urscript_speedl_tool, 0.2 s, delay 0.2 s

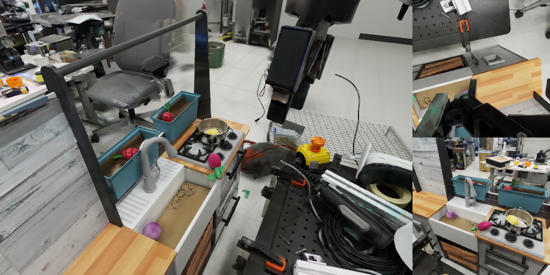R 108 172 280, -15 97 -20, -56 -25 -79, 82. Camera 695, 0 60 80, 100 0 0

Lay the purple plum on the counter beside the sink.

speedl(in_tool([-0.126, -0.033, 0.252, 0.10, -0.13, 0.02]), a=5)
rq_move(23)
